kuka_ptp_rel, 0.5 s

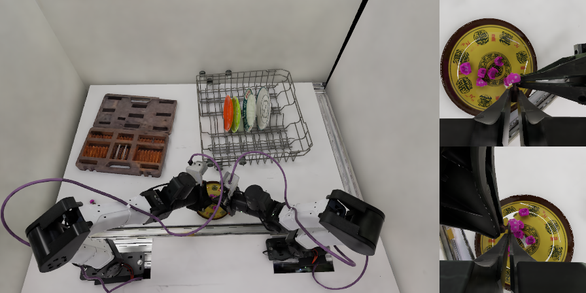R joints 52 71 7 45 -6 3, 176 -46 72, 49 81 -32, 84 -54 -8, 2. L joints -59 83 36 7 0 -37, 173 -20 82, 40 -66 -64, -49 -74 46, 10. Camera -166 -9 984, 52 -7 -85, -10 -99 2

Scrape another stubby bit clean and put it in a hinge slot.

R: PTP_REL {A1 0.18, A2 -0.06, A3 0.09, A4 0.57, A5 -1.05, A6 0.19}
R: GRIP(0.0)
L: PTP_REL {A1 -0.40, A2 -1.14, A3 -0.74, A4 0.64, A5 -1.01, A6 -0.41}
L: GRIP(0.0)
